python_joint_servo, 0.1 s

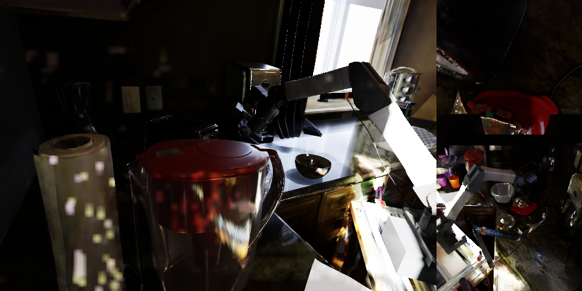R joints -23 133 113 -40 -19 -29, 511 -176 60, 56 11 -82, 20 -98 0, 23. Camera 341 606 398, 32 -88 -36, -93 -35 4
arm.servo_j([-0.394, 2.324, 1.979, -0.701, -0.326, -0.506])
arm.gripper.move(0.023)

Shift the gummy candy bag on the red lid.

arm.servo_j([-0.381, 2.336, 1.952, -0.666, -0.315, -0.496])
